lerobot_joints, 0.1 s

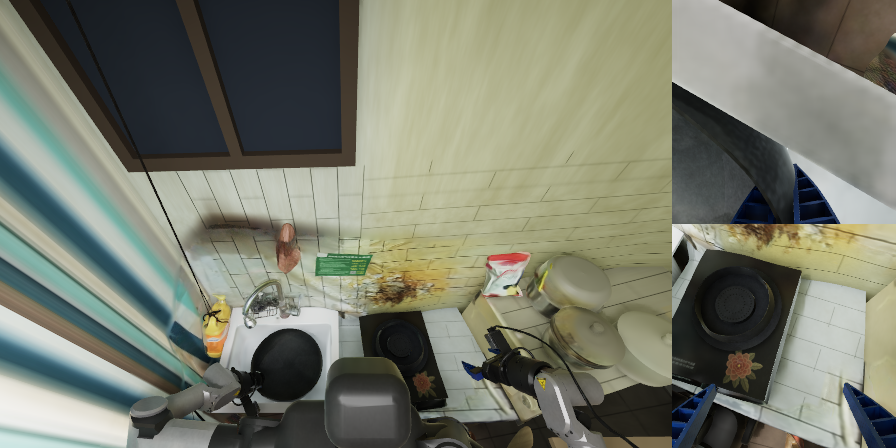R joints 58 -64 -78 -128 67 -74 69, 240 -416 373, 52 23 -82, 36 -93 -3, 102. L joints -11 92 -54 -113 -114 -29 25, 243 368 47, 18 -16 -97, -47 85 -23, 11. Camera -63 9 1337, 68 2 -73, 0 -100 -3
{"right_j1.pos": 57.7, "right_j2.pos": -63.8, "right_j3.pos": -78.2, "right_j4.pos": -128.1, "right_j5.pos": 66.7, "right_j6.pos": -74.0, "right_j7.pos": 68.7, "right_grip.pos": 100, "left_j1.pos": -11.5, "left_j2.pos": 92.4, "left_j3.pos": -53.9, "left_j4.pos": -113.5, "left_j5.pos": -114.1, "left_j6.pos": -28.7, "left_j7.pos": 25.4, "left_grip.pos": 11}

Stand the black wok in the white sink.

{"right_j1.pos": 57.7, "right_j2.pos": -63.8, "right_j3.pos": -78.2, "right_j4.pos": -128.1, "right_j5.pos": 66.7, "right_j6.pos": -74.0, "right_j7.pos": 68.7, "right_grip.pos": 79, "left_j1.pos": -11.6, "left_j2.pos": 92.0, "left_j3.pos": -54.0, "left_j4.pos": -113.3, "left_j5.pos": -114.2, "left_j6.pos": -28.9, "left_j7.pos": 25.3, "left_grip.pos": 39}
